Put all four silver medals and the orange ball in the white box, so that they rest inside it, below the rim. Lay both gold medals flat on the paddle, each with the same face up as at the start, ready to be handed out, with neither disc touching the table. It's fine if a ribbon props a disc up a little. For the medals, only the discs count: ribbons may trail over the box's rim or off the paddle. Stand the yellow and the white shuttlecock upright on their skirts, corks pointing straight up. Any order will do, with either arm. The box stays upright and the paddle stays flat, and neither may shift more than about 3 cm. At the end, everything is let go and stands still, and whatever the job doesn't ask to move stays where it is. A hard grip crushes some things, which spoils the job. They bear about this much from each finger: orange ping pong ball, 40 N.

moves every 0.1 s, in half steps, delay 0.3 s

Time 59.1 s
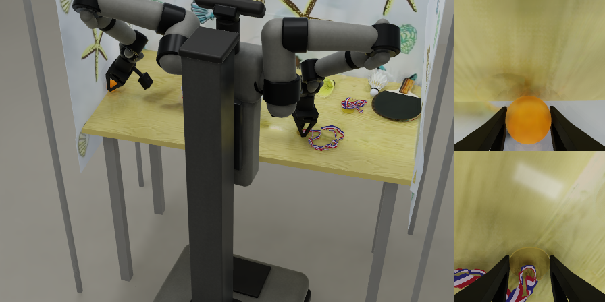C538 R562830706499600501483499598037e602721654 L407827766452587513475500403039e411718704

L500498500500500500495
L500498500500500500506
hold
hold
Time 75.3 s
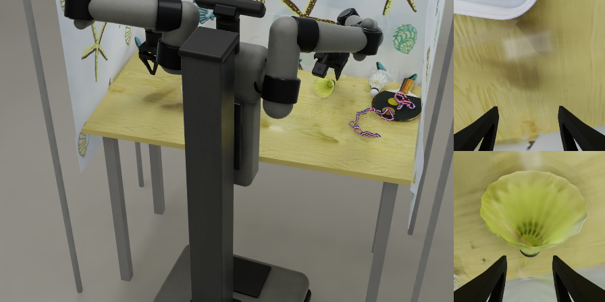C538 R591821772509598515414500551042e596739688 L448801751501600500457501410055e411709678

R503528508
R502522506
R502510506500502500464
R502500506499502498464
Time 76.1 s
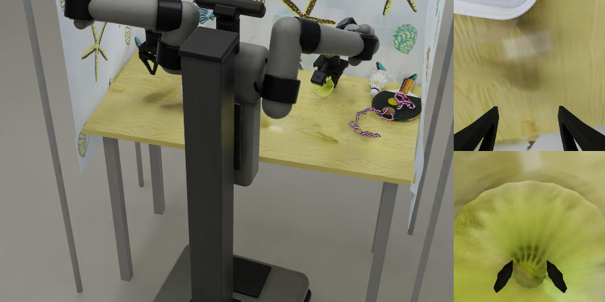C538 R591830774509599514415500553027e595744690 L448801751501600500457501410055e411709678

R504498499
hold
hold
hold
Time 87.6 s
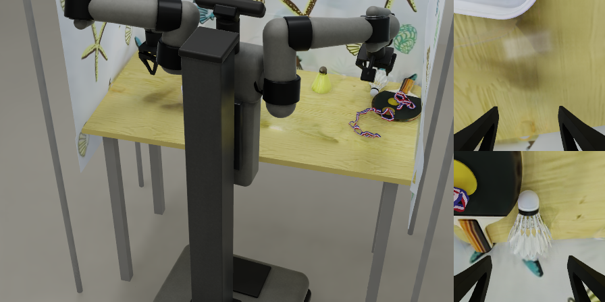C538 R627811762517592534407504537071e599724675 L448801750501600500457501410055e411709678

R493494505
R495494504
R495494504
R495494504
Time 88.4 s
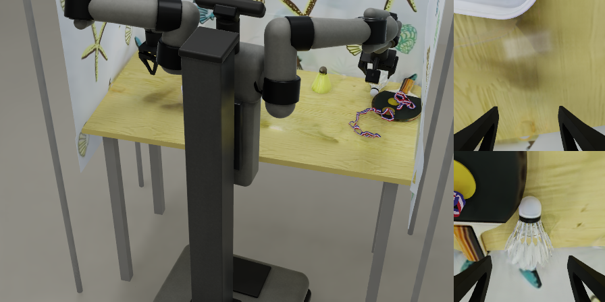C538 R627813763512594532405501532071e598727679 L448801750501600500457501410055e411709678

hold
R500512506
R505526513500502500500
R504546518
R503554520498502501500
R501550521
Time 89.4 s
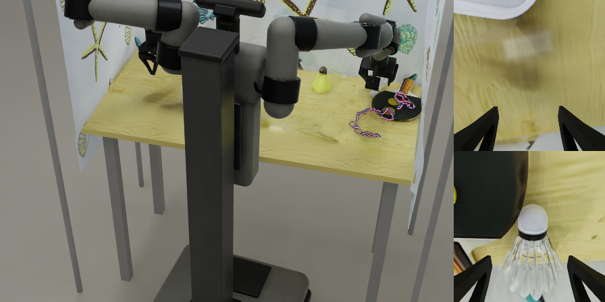C538 R629823767512594531406501534071e596735687 L448801750501600500457501410055e411709678

R500504506502500499495
R501500504502500499492
R501498504502500499492
R501498504502500499492
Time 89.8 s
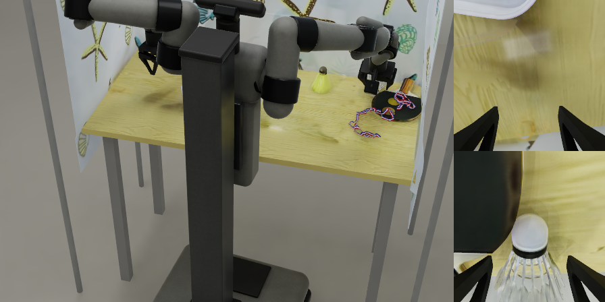C538 R629827768512594531406500534068e594738690 L448801750501600500457501410055e411709678

R501500504502500499492
R501500502502500499492
R501500502502500499492
R500500500500500500492
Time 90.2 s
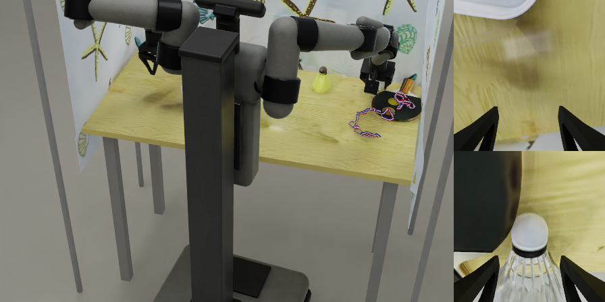C538 R629827768512594531406500534055e594738690 L448801750501600500457501410055e411709678

R501500497500500500492
R499500498500500500492
R500498500500500500495
R502498499499500498495
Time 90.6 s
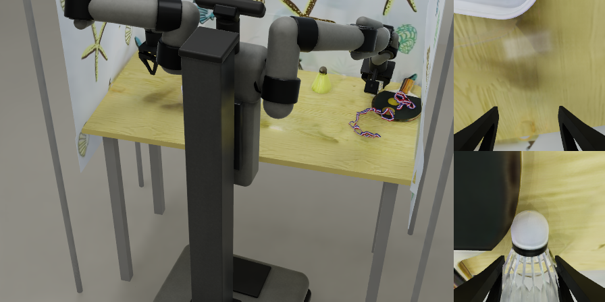C538 R629827769512594532406500534046e594738690 L448801750501600500457501410055e411709678

R502498499500500500506
hold
hold
hold
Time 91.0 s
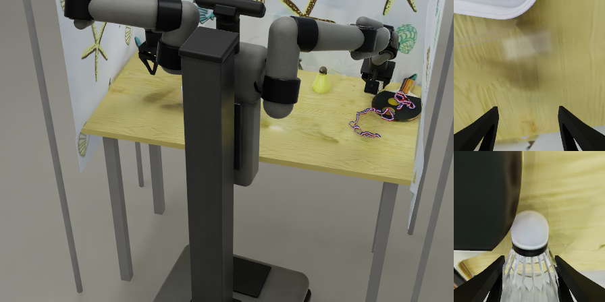C538 R629827769512594532406500534046e594738690 L448801750501600500457501410055e411709678

R493484494
R485468488
R464458466499504498500
R445452450500506496500
R433468433501508497500
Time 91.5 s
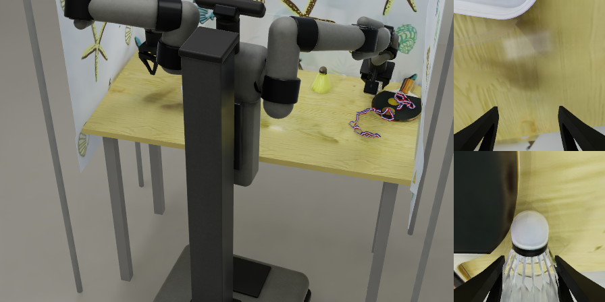C538 R627827768511594532406499534046e595737687 L448801750501600500457501410055e411709678

R436478430501510497500
R442494436499510498500
R448502446501508497500
R460512459501506497500
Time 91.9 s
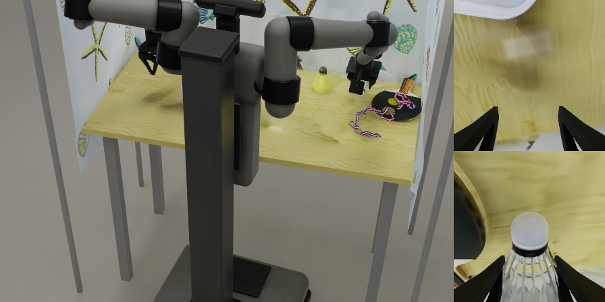C538 R614821757512594531407499537045e600727674 L448801750501600500457501410055e411709678

R466520466499506498500
R483522483
R490524489
R498516494499500498526
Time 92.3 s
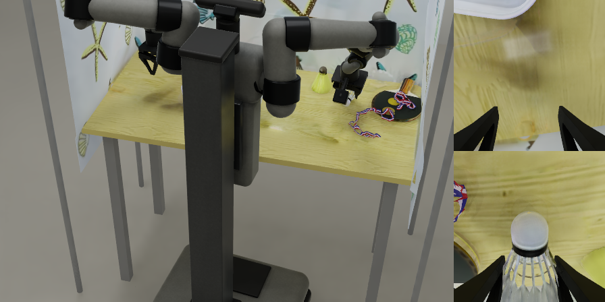C538 R603823747514594531409500541045e601722665 L448801750501600500457501410055e411709678

R498508494497500499526
R500500500499500498517
R500500500
hold
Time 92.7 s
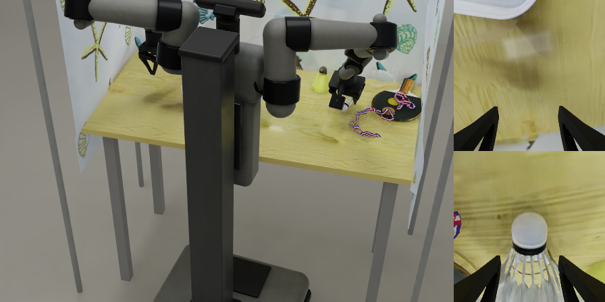C538 R601826745514594531410500543061e602723664 L448801750501600500457501410055e411709678

hold
hold
hold
hold
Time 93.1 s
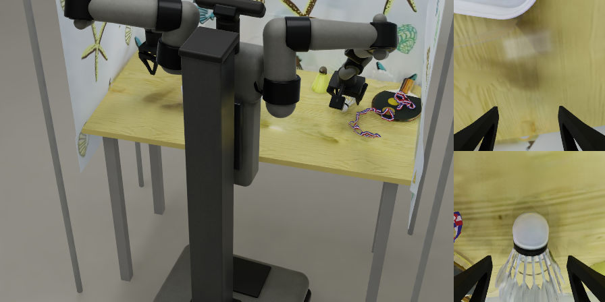C538 R602826745515594531410500543070e602723664 L448801750501600500457501410055e411709678

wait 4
R493496488502500499500
R489494476504500499500
R484490457506500498495
R494480453509502495495
R493480462509502495492
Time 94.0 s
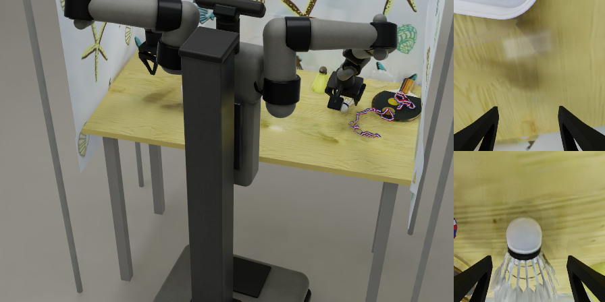C538 R600827745515594532410500543070e602723664 L448801750501600500457501410055e411709678

R499484475507502495492
R505486492505500496492
R508490499502500499492
R508492504502502499492
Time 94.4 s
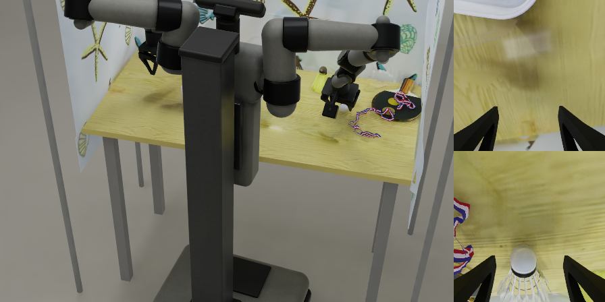C538 R595826735516592535409500542061e602720656 L448801750501600500457501410055e411709678

R507494502502502499492
R507494502502502499492
R507494502500500500495
R505494502
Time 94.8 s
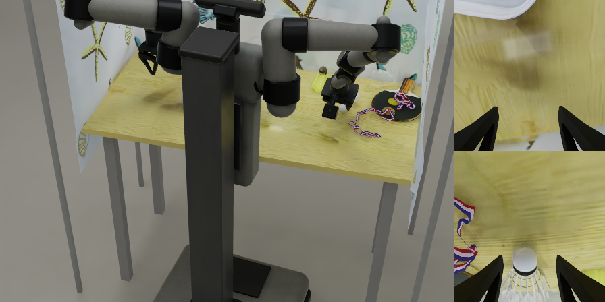C538 R595825734517592536409500542048e602719654 L448801750501600500457501410055e411709678

R503496501
hold
hold
R508510510500502500500
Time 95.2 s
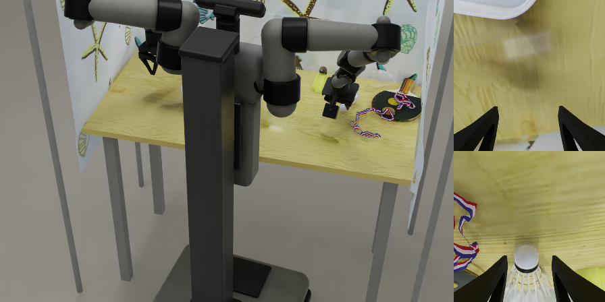C538 R596825735517591537409500542041e602719654 L448801750501600500457501410055e411709678

R516522520
R515528522
R502528516
R497516514501500502467
R498506511503500501467
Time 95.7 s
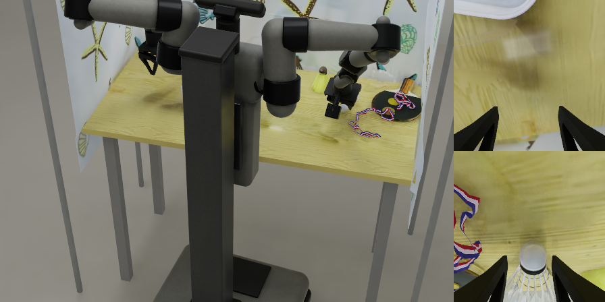C538 R598827736519591536410501543041e602720656 L448801750501600500457501410055e411709678

R498500507503500501481
R500500504503500501488
R500500504502500499488
R500500504502500499488
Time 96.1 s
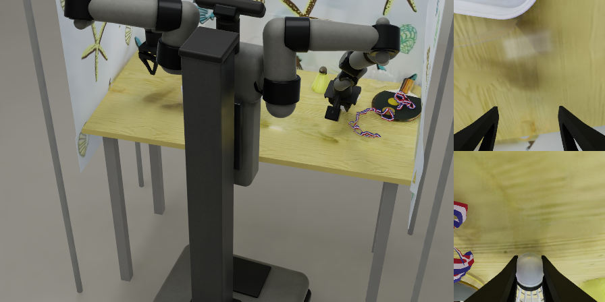C538 R598830738518592536410501543021e602722658 L448801750501600500457501410055e411709678

hold
hold
hold
hold
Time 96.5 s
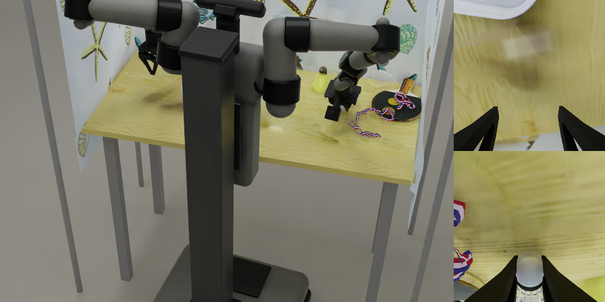C538 R598829738518591536410501543021e602722658 L448801750501600500457501410055e411709678

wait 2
R497484499500504504490
R495468498499506509490
R490460497501520527490
R486456497503530544490
R482466492503536554490
R483472489502538557490
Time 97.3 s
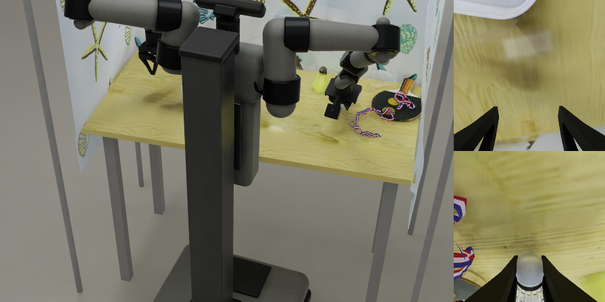C538 R598827738515592536412496547021e602722657 L448801750501600500457501410055e411709678

R486480486502540557490
R487480488502540557490
R483482489500540558490
R484482491502540557490
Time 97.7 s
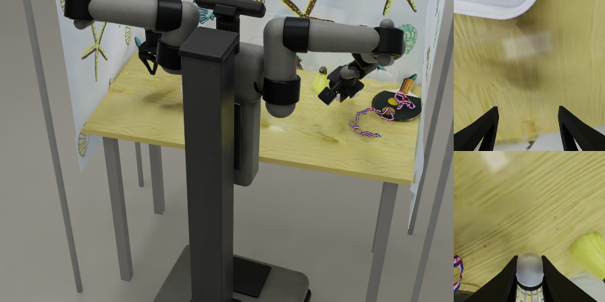C538 R593820738489592538434464566021e603721652 L448801750501600500457501410055e411709678

R484484491502540557490
R486486490502540559490
R486486492502540559490
R486486492502542559490
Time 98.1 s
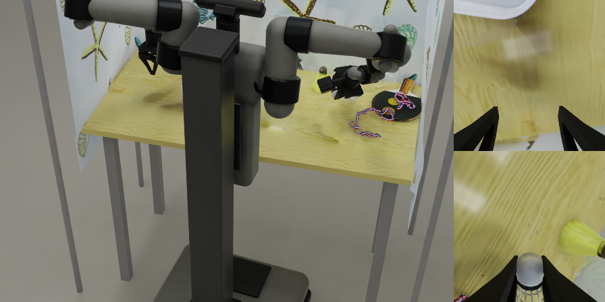C538 R589816737465582546474444579021e604723648 L448801750501600500457501410055e411709678

R485486493504542556490
R485488493504540556490
R480490492504538558490
R475494490503538561490
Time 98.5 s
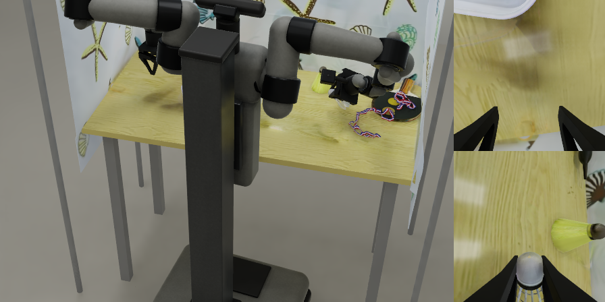C538 R586813737451563560522442578021e605726645 L448801750501600500457501410055e411709678

R477496489503540561490
R480496492502540559490
R482500492501538555490
R485502493502536552490
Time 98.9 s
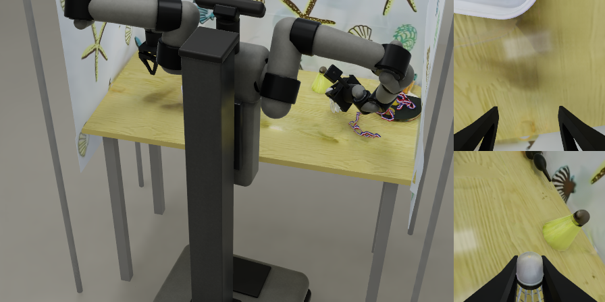C538 R583812737449540576563457565021e606731644 L448801750501600500457501410055e411709678

R485506495504530545490
R486508497503524537490
R487510499503514525490
R491510499502510516490
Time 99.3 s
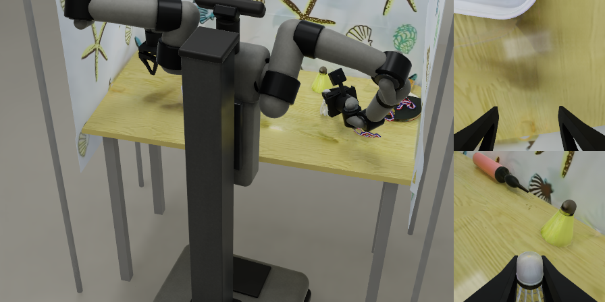C538 R581812735460522589589485544021e607737644 L448801750501600500457501410056e411709678

R498504501502506510524e502518495
R501498502501504504524e502508493
R499500496501500502519
R496498495
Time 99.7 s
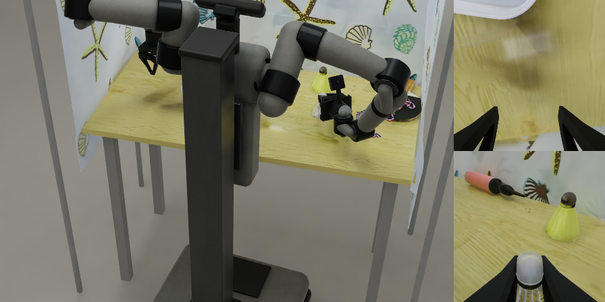C538 R579815735465515593594498535023e608742645 L448801750501600500457501410056e411709678

R499498496
R499496498
R499496498
R499496498
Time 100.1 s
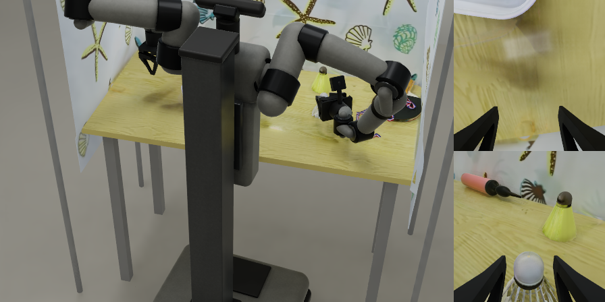C538 R580815736467514593594499534044e608744645 L448801750501600500457501410056e411709678

hold
hold
hold
hold
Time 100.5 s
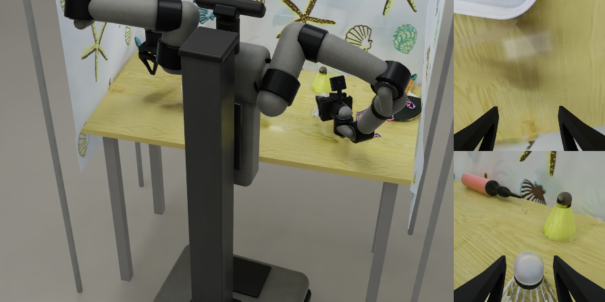C538 R580815736466514593594499534044e608744645 L448801750501600500457501410056e411709678

R502482493
R504468488
R511444479
R516426475
R519428470
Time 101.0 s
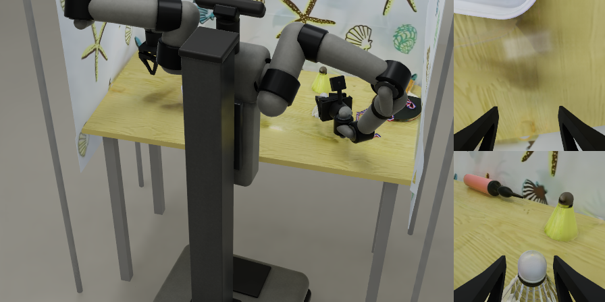C538 R579814734466514593594500535044e608741643 L448801750501600500457501409056e411709678

R519436472
R514454480
R510464488
R505482496
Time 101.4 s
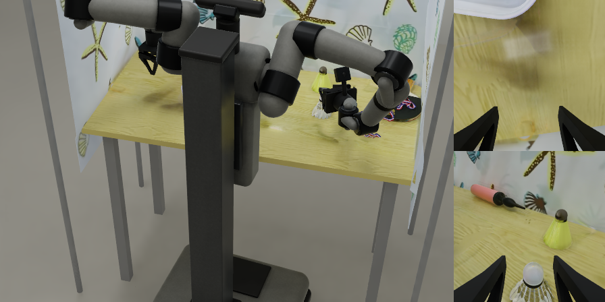C538 R581802728465514593594500535044e605731636 L448801750501600500457501409056e411709678

R503490501
R501496504
R501496502
R501496502
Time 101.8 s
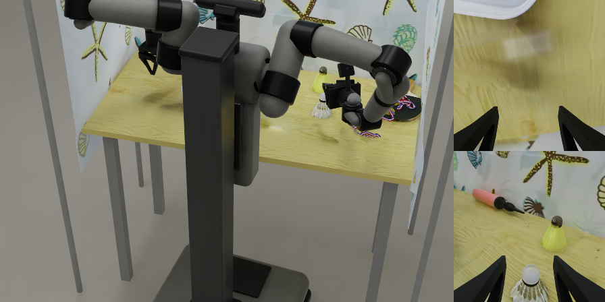C538 R583797725466514593594499535044e603725632 L448801750501600500457501409056e411709678

R501496504
R501496502
hold
hold
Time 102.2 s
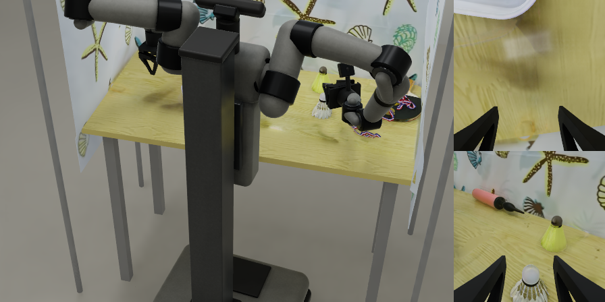C538 R583797725466514593594499535044e603725632 L448801750501600500457501409056e411709678

hold
hold
hold
hold
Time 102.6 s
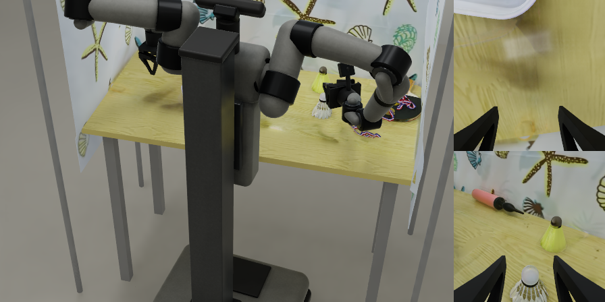C538 R583797726466514593594499534044e603725632 L448801750501600500457501409056e411709678

hold
hold
hold
hold
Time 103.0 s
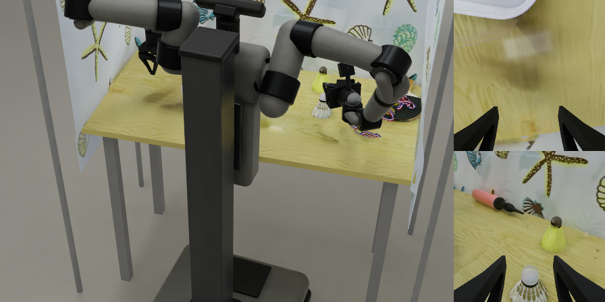C538 R583797726466514593594499534044e603725632 L448801750501600500457501409056e411709678

done
